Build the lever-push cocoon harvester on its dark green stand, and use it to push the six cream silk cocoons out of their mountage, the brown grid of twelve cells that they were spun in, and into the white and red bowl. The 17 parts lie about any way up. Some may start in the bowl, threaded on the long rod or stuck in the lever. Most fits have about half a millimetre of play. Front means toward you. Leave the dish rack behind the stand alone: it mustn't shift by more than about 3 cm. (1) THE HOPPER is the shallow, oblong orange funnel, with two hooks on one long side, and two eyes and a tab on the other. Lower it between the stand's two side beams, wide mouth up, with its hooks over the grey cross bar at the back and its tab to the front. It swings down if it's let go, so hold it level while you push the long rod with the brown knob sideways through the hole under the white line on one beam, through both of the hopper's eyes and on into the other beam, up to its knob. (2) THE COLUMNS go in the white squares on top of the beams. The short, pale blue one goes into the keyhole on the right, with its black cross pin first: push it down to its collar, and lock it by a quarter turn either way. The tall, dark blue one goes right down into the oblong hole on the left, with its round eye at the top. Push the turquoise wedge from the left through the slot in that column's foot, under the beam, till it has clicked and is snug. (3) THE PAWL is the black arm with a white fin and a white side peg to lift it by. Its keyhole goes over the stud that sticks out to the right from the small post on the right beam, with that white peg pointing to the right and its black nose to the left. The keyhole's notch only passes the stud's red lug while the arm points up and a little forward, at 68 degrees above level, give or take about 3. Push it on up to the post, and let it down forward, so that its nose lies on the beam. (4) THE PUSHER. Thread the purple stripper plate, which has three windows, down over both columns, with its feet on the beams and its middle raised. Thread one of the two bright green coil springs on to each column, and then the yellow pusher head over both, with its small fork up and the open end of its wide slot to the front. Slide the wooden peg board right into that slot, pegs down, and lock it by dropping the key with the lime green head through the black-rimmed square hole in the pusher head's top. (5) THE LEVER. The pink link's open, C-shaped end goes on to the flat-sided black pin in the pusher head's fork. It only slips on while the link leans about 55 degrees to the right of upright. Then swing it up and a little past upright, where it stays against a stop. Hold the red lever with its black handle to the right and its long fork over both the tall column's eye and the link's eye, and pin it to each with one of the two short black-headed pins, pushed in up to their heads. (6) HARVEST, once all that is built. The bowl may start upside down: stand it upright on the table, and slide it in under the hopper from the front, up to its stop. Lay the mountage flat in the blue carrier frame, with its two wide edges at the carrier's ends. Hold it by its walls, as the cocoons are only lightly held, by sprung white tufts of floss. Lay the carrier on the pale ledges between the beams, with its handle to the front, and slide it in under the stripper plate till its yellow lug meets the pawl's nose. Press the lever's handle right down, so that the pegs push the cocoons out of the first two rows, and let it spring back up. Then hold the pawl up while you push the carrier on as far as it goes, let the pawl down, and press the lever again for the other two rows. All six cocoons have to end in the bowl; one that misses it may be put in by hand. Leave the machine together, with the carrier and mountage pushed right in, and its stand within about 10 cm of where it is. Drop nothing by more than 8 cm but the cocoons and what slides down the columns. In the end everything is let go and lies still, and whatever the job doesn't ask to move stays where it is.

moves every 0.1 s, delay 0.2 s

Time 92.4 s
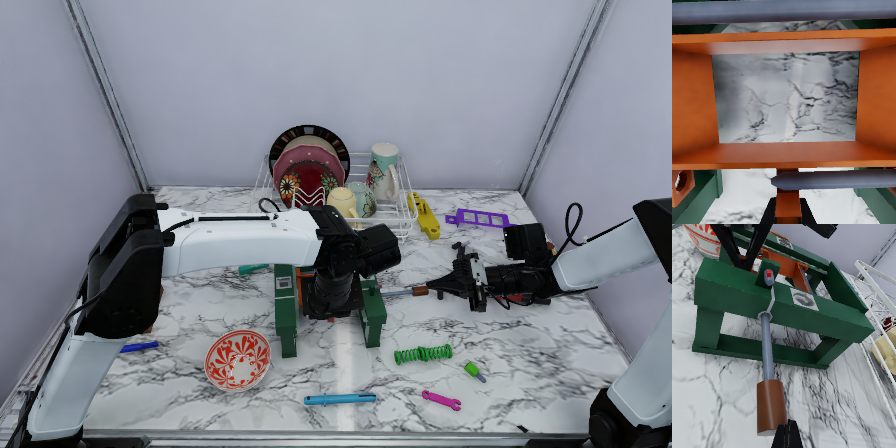C539 R548645368406531513499459591000 L499649354496596529599500514012

R490497493499497502500
R488497493500497502500
R486497493500497502500
R484498492500497502500
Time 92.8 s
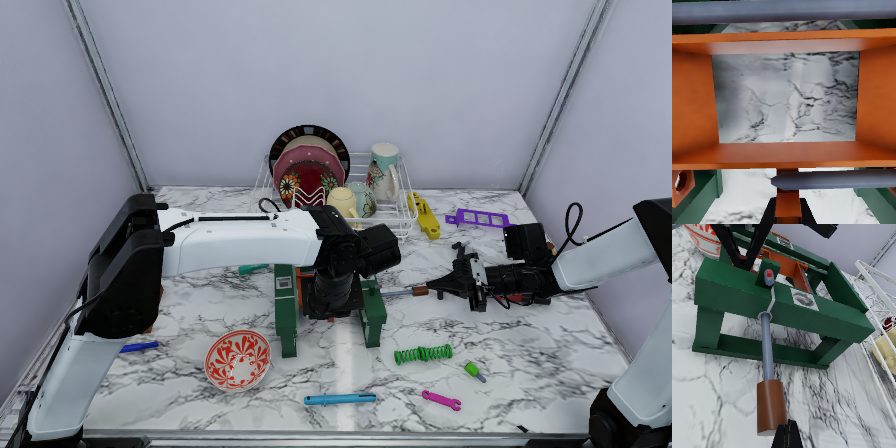C539 R548645368406531513499459591000 L499649354496596529599500514012

R500500500500500500500
R500500500
hold
hold
